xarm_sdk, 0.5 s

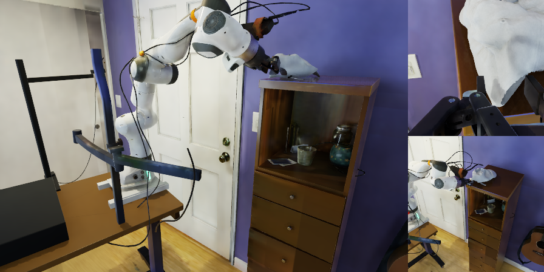R 621 299 36, -8 91 -40, 99 11 4, 43. Camera 1202 -466 77, -75 58 -31, 61 79 0
arm.set_servo_cartesian([620.8, 298.9, 35.6, 174.9, -66.3, 100.8])
arm.set_gripper_position(420)

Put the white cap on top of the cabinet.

arm.set_servo_cartesian([625.2, 299.6, 28.6, 175.8, -66.1, 97.6])
arm.set_gripper_position(428)
